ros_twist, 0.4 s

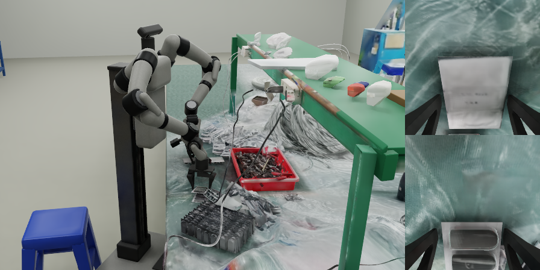R 319 -196 12, 1 -8 -100, 99 15 0, 69. L 174 65 18, 0 0 -100, -49 87 1, 69. Camera 900 -1702 840, -34 88 -34, 93 36 0

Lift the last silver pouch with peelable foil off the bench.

right_twist: {linear: {x: 0.000, y: 0.000, z: 0.000}, angular: {x: 0.01, y: 0.00, z: -0.01}}
right_gripper: {position: 0.054}
left_twist: {linear: {x: -0.001, y: 0.002, z: -0.001}, angular: {x: 0.01, y: 0.00, z: -0.01}}
left_gripper: {position: 0.069}
